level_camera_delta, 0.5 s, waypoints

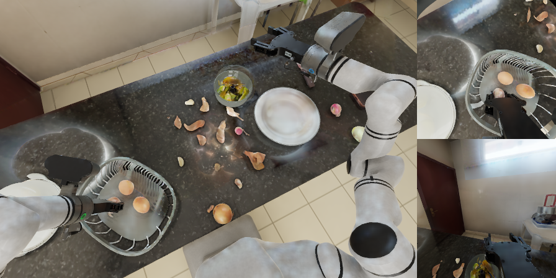R 150 412 456, -63 26 73, 76 1 65, 62. L -279 616 33, 2 99 11, 99 0 -16, 38. Camera 645, 0 93 36, 100 0 0

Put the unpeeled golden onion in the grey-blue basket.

L501493498499500500513
